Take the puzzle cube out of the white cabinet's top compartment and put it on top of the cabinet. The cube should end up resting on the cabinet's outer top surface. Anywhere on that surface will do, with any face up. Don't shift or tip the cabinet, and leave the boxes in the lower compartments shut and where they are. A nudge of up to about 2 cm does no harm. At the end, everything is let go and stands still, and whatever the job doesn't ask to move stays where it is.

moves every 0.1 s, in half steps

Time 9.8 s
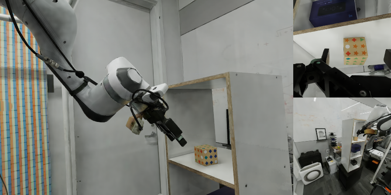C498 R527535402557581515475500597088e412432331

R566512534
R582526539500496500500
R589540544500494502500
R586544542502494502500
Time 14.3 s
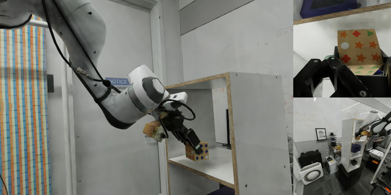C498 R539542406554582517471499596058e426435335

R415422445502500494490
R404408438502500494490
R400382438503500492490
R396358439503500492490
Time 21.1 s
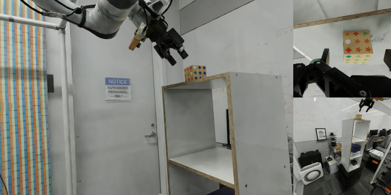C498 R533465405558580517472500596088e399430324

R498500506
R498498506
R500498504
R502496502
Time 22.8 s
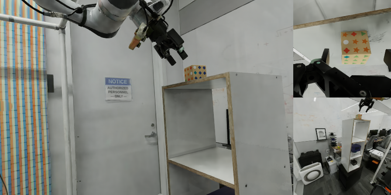C498 R533464406557580518472499596088e400430324

hold
hold
hold
hold
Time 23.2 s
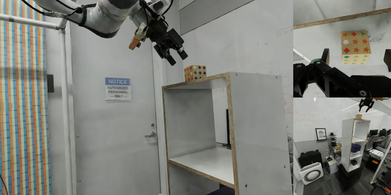C498 R533464406557580518471499596088e400430324

hold
hold
hold
hold
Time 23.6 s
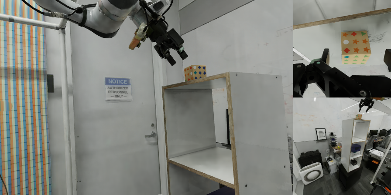C498 R533464406557580518471499596088e400430324

done
